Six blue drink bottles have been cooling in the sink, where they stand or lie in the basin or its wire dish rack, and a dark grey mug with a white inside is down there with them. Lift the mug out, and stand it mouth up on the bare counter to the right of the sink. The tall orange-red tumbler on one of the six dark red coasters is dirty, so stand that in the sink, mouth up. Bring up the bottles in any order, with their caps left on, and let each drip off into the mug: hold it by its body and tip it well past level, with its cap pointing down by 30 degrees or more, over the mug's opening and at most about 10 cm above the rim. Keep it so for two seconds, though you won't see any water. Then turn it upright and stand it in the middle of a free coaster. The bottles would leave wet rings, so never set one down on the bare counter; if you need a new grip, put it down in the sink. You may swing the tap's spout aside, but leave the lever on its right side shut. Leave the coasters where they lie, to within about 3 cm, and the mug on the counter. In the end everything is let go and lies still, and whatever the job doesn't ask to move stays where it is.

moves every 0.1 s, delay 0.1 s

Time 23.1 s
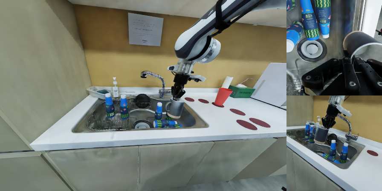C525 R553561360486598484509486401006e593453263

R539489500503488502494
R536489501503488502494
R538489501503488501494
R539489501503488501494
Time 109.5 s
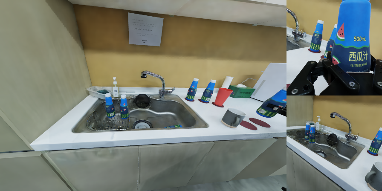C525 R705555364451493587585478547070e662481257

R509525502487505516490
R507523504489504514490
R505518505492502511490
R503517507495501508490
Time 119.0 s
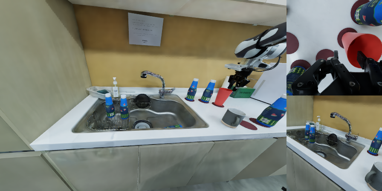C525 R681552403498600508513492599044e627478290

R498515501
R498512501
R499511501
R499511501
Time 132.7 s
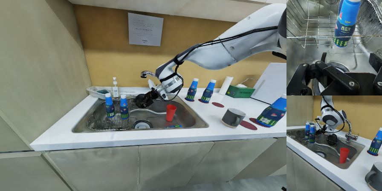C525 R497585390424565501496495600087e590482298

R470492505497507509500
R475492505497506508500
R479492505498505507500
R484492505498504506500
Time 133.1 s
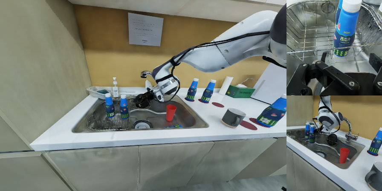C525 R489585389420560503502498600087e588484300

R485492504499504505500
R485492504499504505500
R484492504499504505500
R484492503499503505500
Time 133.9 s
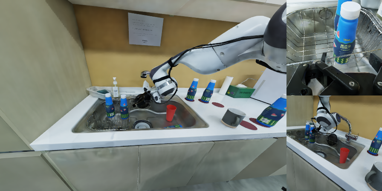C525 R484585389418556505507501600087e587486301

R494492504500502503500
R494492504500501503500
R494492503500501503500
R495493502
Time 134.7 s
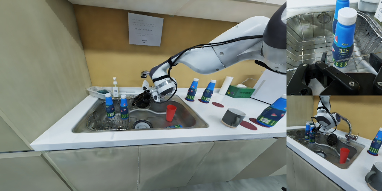C525 R482583391416554506509502600087e587486301

hold
hold
hold
hold
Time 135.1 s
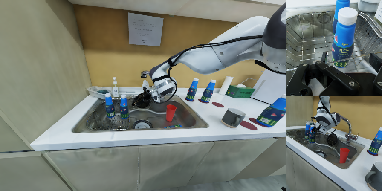C525 R482583390416554506508501600087e587486301

hold
R487507500
R474514501500500499500
R465519501
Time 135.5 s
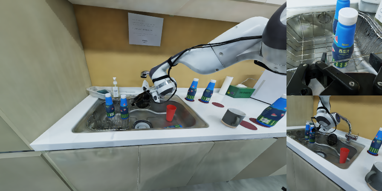C525 R480584390416554506507501600087e585488301

R461524503
R465525506
R471524509500502498500
R477520511500502498500
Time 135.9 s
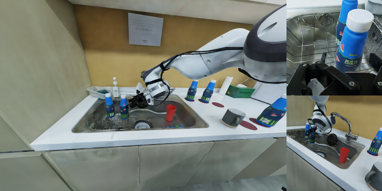C525 R469589389415553505506500600087e580493303

R485516511500502497500
R488513510499502497500
R491511509499502497500
R492509508499502497500
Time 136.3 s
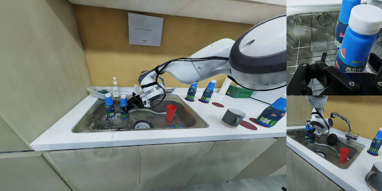C525 R463593390415553505506500600087e576500304

R493509507499502497500
R493509506499502497500
R493509505499502497500
R493510505499502496500
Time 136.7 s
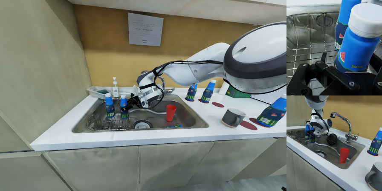C525 R460594390415552505506500600087e574502305

R496508505499502496500
R498506505499502496500
R501505505499502497500
R502504505499502497500
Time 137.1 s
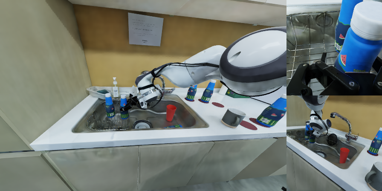C525 R459596390415553505506500600087e572504305

R503504504499502497500
R503504504499502497500
R502503503499502497500
R501502501
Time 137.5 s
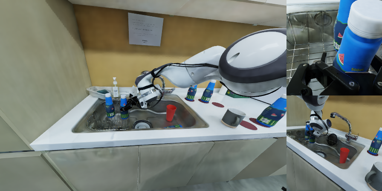C525 R459596391416554506507500600087e572504305

hold
hold
hold
hold
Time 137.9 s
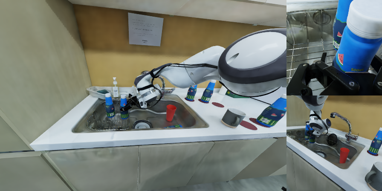C525 R459597392417555507508500600087e572504305

hold
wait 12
R500499499500500500460
R501499499500500500460
R501499499499500500460
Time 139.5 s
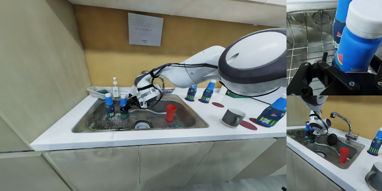C525 R459597392417555507508500600079e572504305

R501500499499500500460
R501500499499500500460
R501500499499500500460
R501500499499500500460
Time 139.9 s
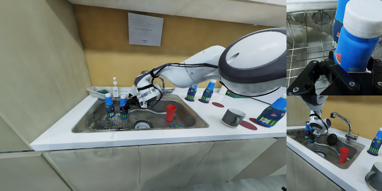C525 R459596392417555507508500600064e572504304

R501480497497501501490
R501460495496502501490
R503442491491505502490
R505430485487508504490
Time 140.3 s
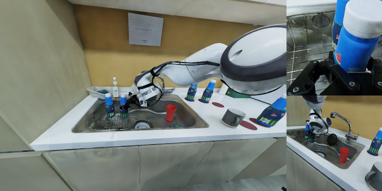C525 R459592392417555507510503599064e572501304

R510434481484509504490
R515443478483510504490
R521454477482510504490
R524460477482510504490
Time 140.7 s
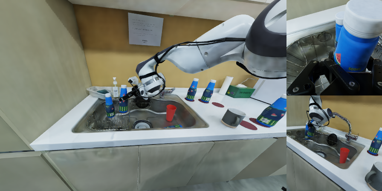C525 R462572389416553508521519596064e576487298

R528464477482510504490
R531464477482510504490
R535465477482510504490
R537466477483510504490
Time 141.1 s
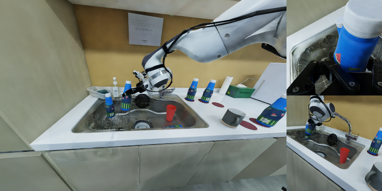C525 R470565386415552508530534589064e581478293

R536468478485509503490
R537470479485509503490
R538471479485509503490
R535473481487509504490
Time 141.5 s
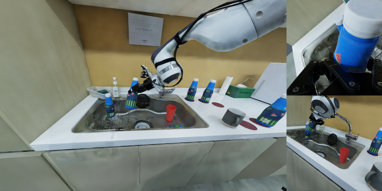C525 R482558382415552508538549579064e587468286

R536474482488509504490
R537474482488509504490
R534476483489508503490
R536475484489508504490
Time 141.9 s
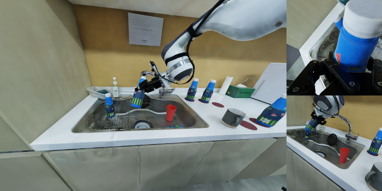C525 R494553378415552509544560567064e591461278

R537474484489508504490
R536475485489508504490
R537474486489508505490
R538474486489509505490
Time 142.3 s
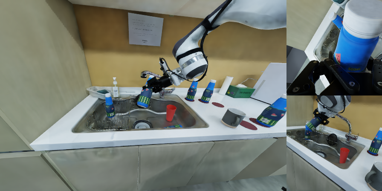C525 R507549374415552510548568555064e594456270

R533476487490508505490
R533476487490508505490
R534475487490508506490
R531476489491507506490
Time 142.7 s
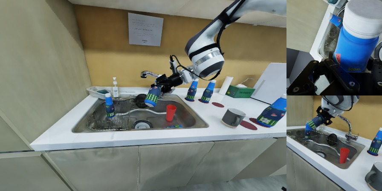C525 R520545371414551512550576542064e596452262

R533476489491507506490
R534476489490508507490
R531477490491507506490
R533477490491508507490
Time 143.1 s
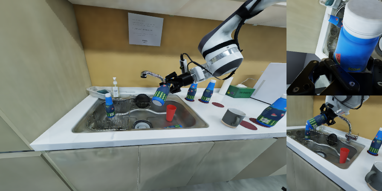C525 R532542367413548513550582528064e597450256

R535477490491508507490
R532478491491507507490
R534479491491507507490
R535479491491507508490
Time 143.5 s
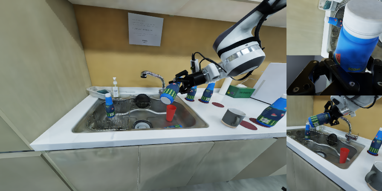C525 R546538363412544515546588512064e599448250

R532481492492507507490
R535482492492507508490
R537483492492507508490
R537484492492507508490
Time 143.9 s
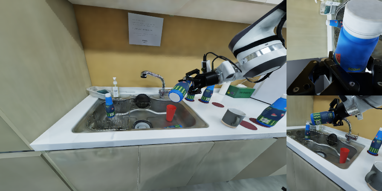C525 R556536361410540518541591500064e600448247

R539485492492508509490
R541486492492508510490
R538487493493507509490
R539488494493508510490
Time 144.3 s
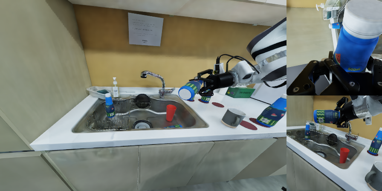C525 R569534357409534523531594486064e601447244

R540489495493509511490
R537490496494508511490
R539491496495509513490
R541493498496510514490
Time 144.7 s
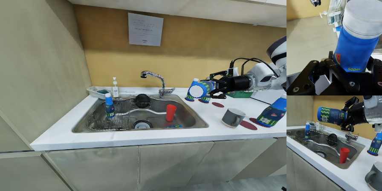C525 R581533354408526529519595475064e604447244

R537494501497509514490
R537496504497510515490
R538497505498510516490
R539499506498510517490
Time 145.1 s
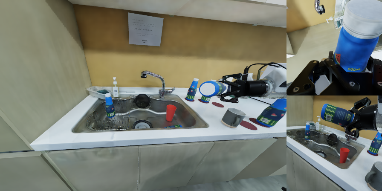C525 R593532351409517537504594467064e607448244

R542500506498511518490
R543501506498511519490
R544502506498511519490
R544503506499511519490
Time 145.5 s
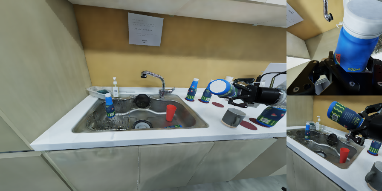C525 R606534348412501548481591462064e614449248

R545504507499510519490
R533502508500507514490
R531503509500506513490
R529502510500506512490
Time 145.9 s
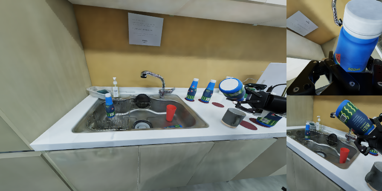C525 R615535347417490555464585462064e619451252

R529501510501506512490
R528501509501505510490
R526501509501504509490
R523501510501503507490
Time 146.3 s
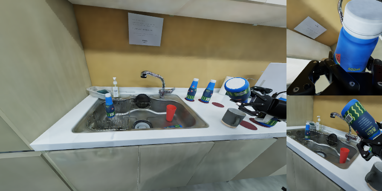C525 R621536346423481561451579462064e624454255

R521500511502503506490
R520500511502502505490
R519500511502502505490
R520501510502502505490
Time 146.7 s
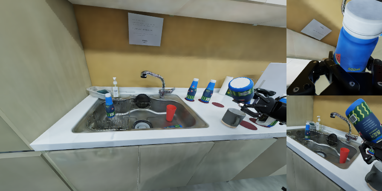C525 R624537346425478562446575462064e626455257

R518501510502502504490
R516500511502502502490
R513499511503501501490
R511498511503501500490
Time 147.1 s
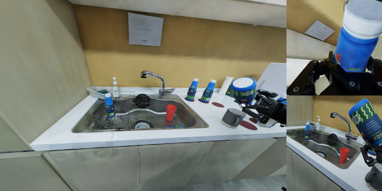C525 R627537346427475564442573462064e628456258

R510498511503501499490
R509498511
R508499509
R504500507
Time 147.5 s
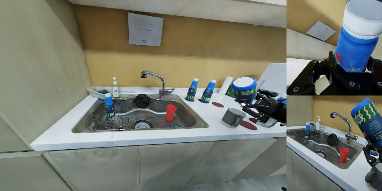C525 R628537347428474564442573464064e629457259

R501501504
R499502502
R498501501
R498500500
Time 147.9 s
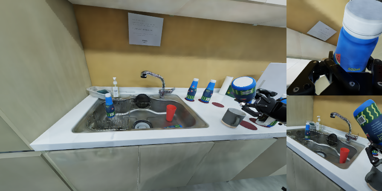C525 R629537349428474564442573464064e630458260

hold
hold
hold
hold
hold
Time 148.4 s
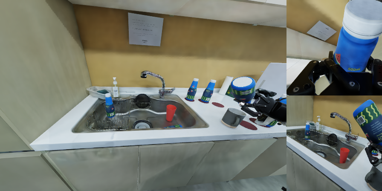C525 R629537349427474564442574465064e630458260

hold
hold
hold
hold
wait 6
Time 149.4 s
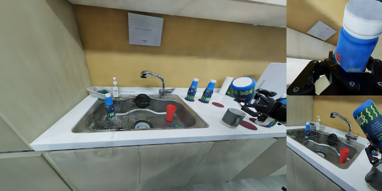C525 R629537349428474564442574465064e630458260

hold
hold
hold
hold
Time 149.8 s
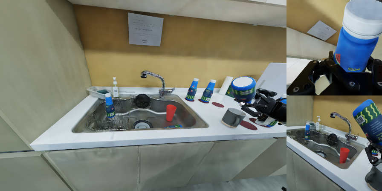C525 R629537349428474564442574465064e630457260

hold
hold
hold
hold
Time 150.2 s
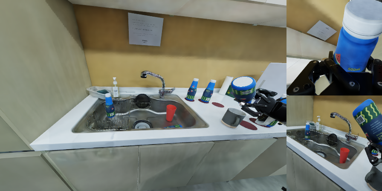C525 R629537349428474564442574465064e630457260

hold
hold
hold
hold
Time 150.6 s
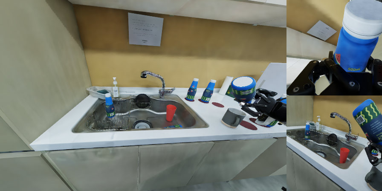C525 R629537349428474564442574465064e630457260

hold
hold
hold
hold
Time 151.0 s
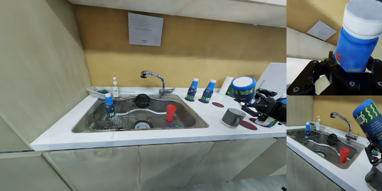C525 R629537349428474564442574465064e630457260

hold
hold
hold
R502501504501500497490
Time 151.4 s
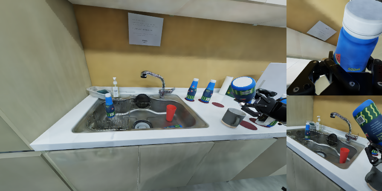C525 R629537349428474564443574465064e630457260

R504502508502500493490
R509502516504500486490
R513502523506500480490
R515502528507500475490
R515503530507500473490
